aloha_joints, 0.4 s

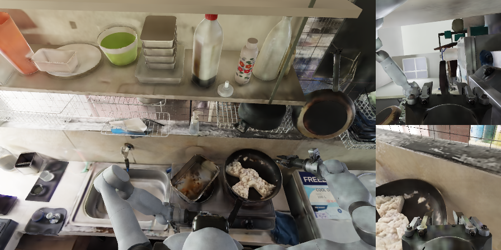R joints -83 -35 18 81 106 -3 -51, 557 -436 293, 60 50 -63, 59 -81 -8, 40. L joints 148 55 -60 -119 33 10 -56, 234 -113 212, -4 -100 7, 8 -8 -99, 50. Camera -84 54 1257, 67 2 -74, 5 -100 1
[2.576, 0.955, -1.044, -2.078, 0.573, 0.177, -0.970, 0.56, -1.457, -0.619, 0.322, 1.417, 1.842, -0.058, -0.898, 0.45]

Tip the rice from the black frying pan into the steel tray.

[2.574, 0.977, -1.063, -2.077, 0.548, 0.170, -0.950, 0.58, -1.487, -0.621, 0.339, 1.411, 1.832, -0.035, -0.883, 0.45]
